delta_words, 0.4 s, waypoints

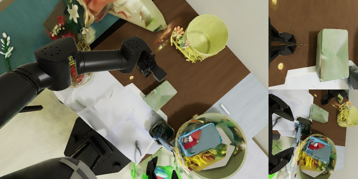R 140 642 -286, 34 82 46, 78 3 -63, 92. L 82 821 147, 17 96 -20, -76 0 -64, 1. Camera 840, 0 100 7, 100 0 0

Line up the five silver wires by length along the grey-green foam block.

L right 4 down 3 near 4 tipaway 0 close 1
